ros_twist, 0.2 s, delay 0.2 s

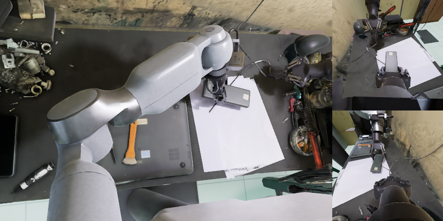R 411 -381 64, 14 70 -70, 98 -20 0, 3. L 362 -228 38, -17 -53 -83, -96 27 3, 62. Camera 154 201 846, 19 -26 -95, -10 -96 25

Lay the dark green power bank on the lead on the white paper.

right_twist: {linear: {x: 0.000, y: 0.000, z: 0.000}, angular: {x: 0.00, y: 0.00, z: 0.00}}
right_gripper: {position: 0.000}
left_twist: {linear: {x: 0.002, y: 0.000, z: -0.031}, angular: {x: 0.00, y: 0.00, z: 0.00}}
left_gripper: {position: 0.045}
